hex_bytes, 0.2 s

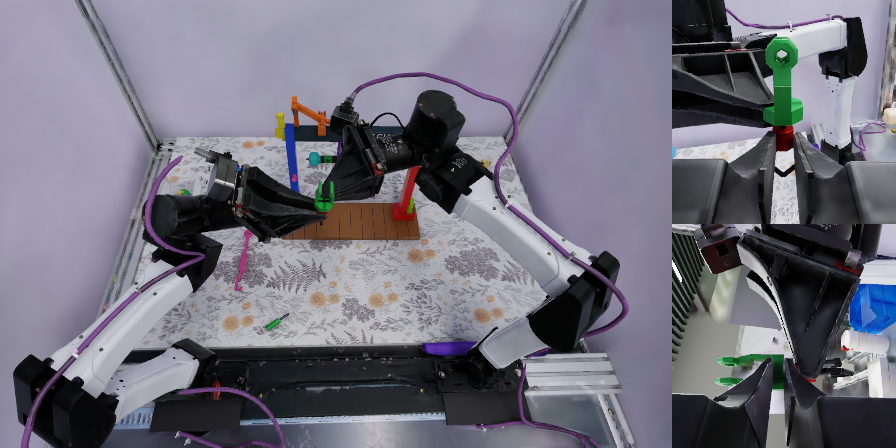R -5 432 360, -94 -3 -34, -8 99 12, 10. L -19 453 341, 94 -34 -6, -1 14 -99, 14. Camera 899, 2 82 57, 100 -2 0

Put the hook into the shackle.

800800800800800800FFF8137F67FD800800800FFF
